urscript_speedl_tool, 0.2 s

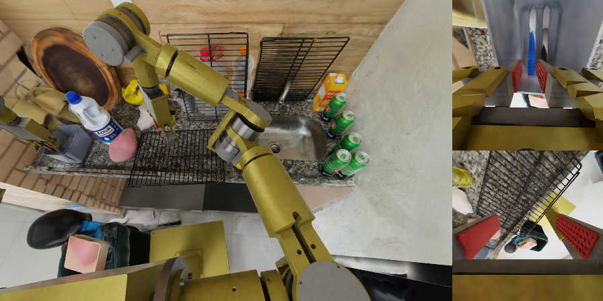R -225 525 337, -12 99 -10, 59 0 -81, 83. L -760 672 372, -14 99 1, 99 14 -6, 23. Base. Camera 916, -2 88 47, 100 2 0

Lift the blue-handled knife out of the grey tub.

speedl(in_tool([0.000, 0.000, 0.000, 0.00, 0.00, 0.00]), a=5) # right
rq_move(0) # right
speedl(in_tool([0.006, 0.004, 0.060, 0.26, 0.02, 0.06]), a=5) # left
rq_move(180) # left
set_base([0.000, 0.000, 0.00])
